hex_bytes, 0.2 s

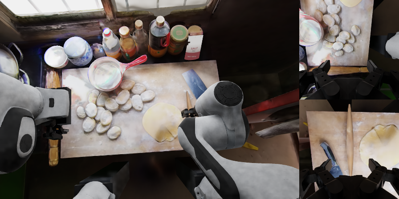R 199 764 107, 2 100 -2, -99 2 -11, 85. L -273 588 75, 3 100 -1, 10 -1 -100, 85. Camera 908, 0 98 22, 100 0 0

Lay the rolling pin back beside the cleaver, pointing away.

8048048037F98037FD004800800800800800800004
